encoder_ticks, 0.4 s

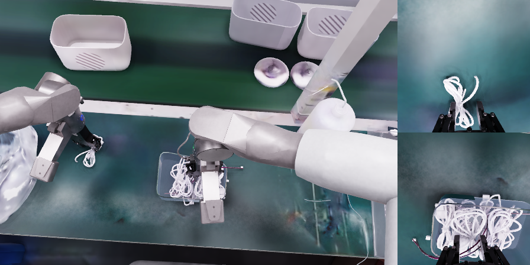R joints 93 11 -121 -79 -6 -29 58, 404 -16 54, 1 1 -100, -10 100 1, 31. L joints -93 36 129 -66 62 -56 -6, 477 296 16, 0 0 -100, 30 95 0, 32. Camera 160 10 868, 40 -1 -91, 6 -100 3
3105,2172,672,1147,1975,1724,2704,31,993,2459,3521,1298,2758,1412,1978,32

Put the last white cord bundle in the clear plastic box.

3106,2172,669,1146,1975,1723,2701,30,994,2459,3521,1298,2759,1412,1979,23
